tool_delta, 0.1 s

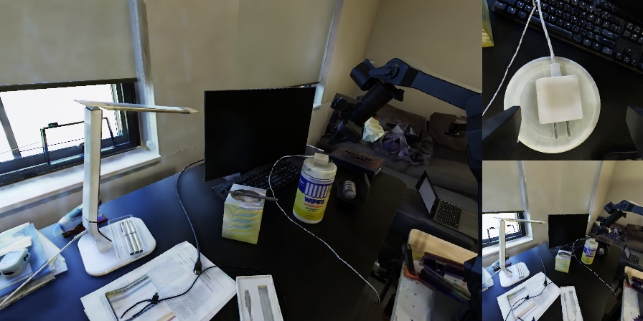R 305 252 702, -41 86 31, 40 -14 91, 63. Camera 558, 4 45 89, 100 -8 0

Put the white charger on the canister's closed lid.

done
